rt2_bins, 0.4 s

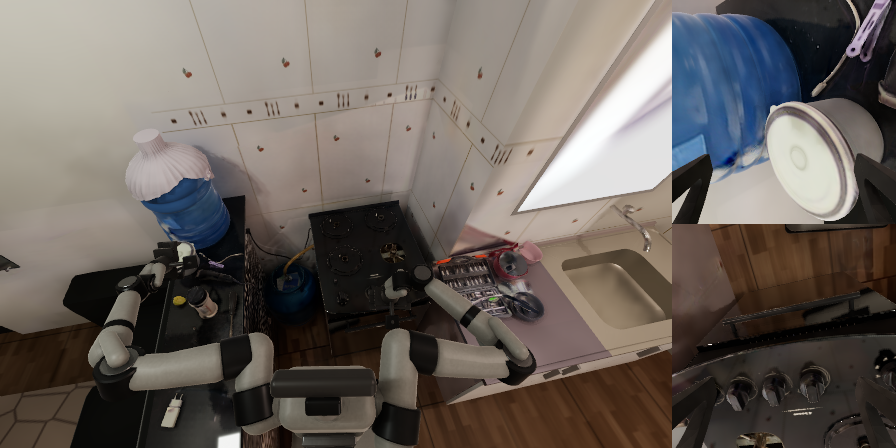R 312 -204 174, 1 -5 -100, 6 100 -5, 89. L 486 543 284, 77 -4 -63, -63 -5 -77, 89. Camera -104 -34 1159, 63 1 -77, -2 -100 -3

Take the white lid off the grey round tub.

0 128 128 128 128 128 128 2 109 151 121 135 130 142 2
